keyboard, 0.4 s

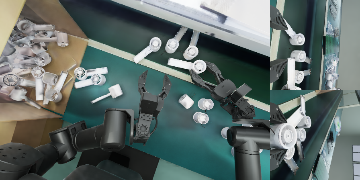R 275 664 153, -56 35 75, 81 1 59, 57. L 79 599 108, 20 50 84, 98 -2 -22, 70. Camera 758, -1 100 8, 100 1 0

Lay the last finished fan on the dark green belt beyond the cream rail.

R> d47 w16 e12 x40
